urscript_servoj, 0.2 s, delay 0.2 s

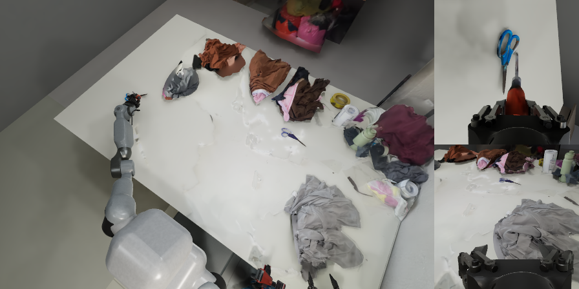R joints 55 -42 -67 94 37 -27 -79, 296 -572 267, 70 41 -59, 48 -88 -3, 89. L joints 19 -47 -54 -34 -112 5 -35, 610 844 112, 67 49 -56, 30 52 80, 34. Camera 120 -162 1367, 36 25 -90, 57 -82 0
servoj([0.9666, -0.7300, -1.1733, 1.6368, 0.6478, -0.4654, -1.3819]) # right
rq_move(0) # right
servoj([0.3250, -0.8184, -0.9358, -0.5871, -1.9519, 0.0890, -0.6050]) # left
rq_move(157) # left

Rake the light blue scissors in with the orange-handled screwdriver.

servoj([0.3788, -0.8295, -0.9606, -0.6536, -1.9675, 0.0782, -0.6267]) # left
rq_move(255) # left
